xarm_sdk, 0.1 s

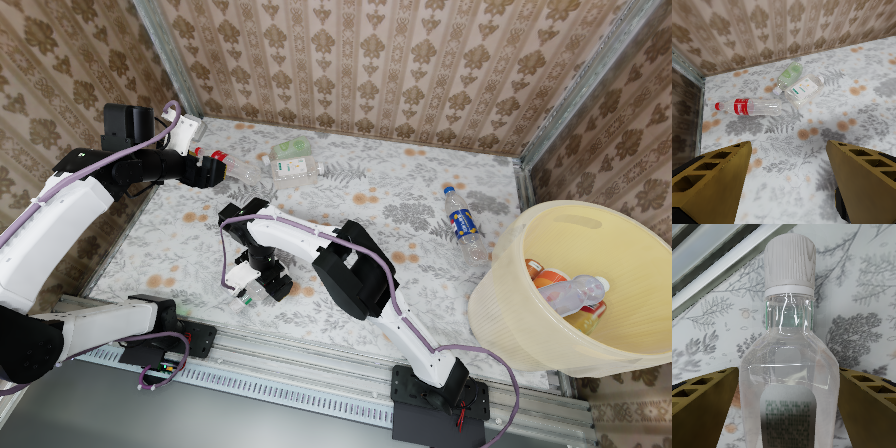R 157 130 23, -22 8 -97, 50 87 -4, 90. L 328 275 245, 73 -19 -66, -25 -97 0, 76. Camera -92 -100 751, 53 10 -84, 19 -98 0
right.set_servo_cartesian([157.0, 129.8, 23.1, -177.5, -13.6, 149.5])
right.set_gripper_position(810)
left.set_servo_cartesian([328.0, 275.4, 245.0, -179.9, -48.9, -14.5])
left.set_gripper_position(686)

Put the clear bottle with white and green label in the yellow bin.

right.set_servo_cartesian([156.3, 134.0, 18.2, -179.1, -13.7, 149.9])
right.set_gripper_position(818)
left.set_servo_cartesian([328.0, 275.4, 244.9, -179.9, -48.9, -14.5])
left.set_gripper_position(689)
